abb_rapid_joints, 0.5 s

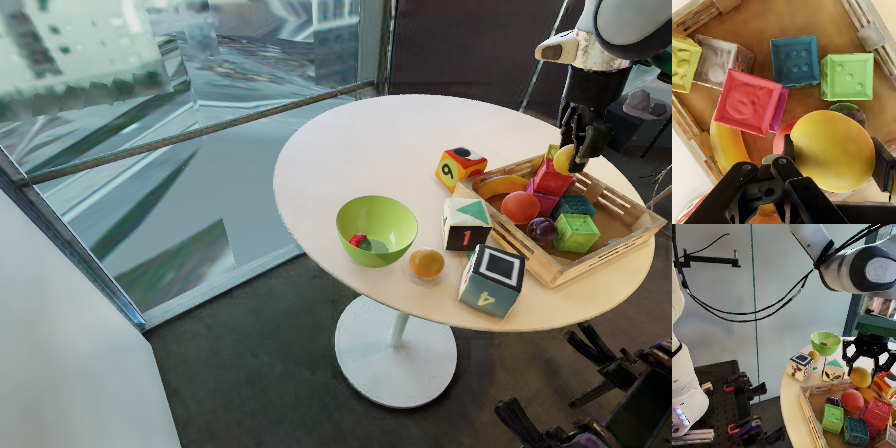R joints -9 10 -9 -122 -11 125 -57, 497 -201 173, -16 -14 -98, -73 68 2, 55. Camera 321 435 509, 58 -39 -71, -56 -83 1
MoveAbsJ [-9.2,10.2,-9.4,-122.1,-11.1,125.1,-57.2], vmax, fine, tool0;
g_MoveTo 54.7;

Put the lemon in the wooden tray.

MoveAbsJ [-14.1,8.2,-12.7,-125.8,-10.7,130.4,-65.7], vmax, fine, tool0;
g_MoveTo 15.1;
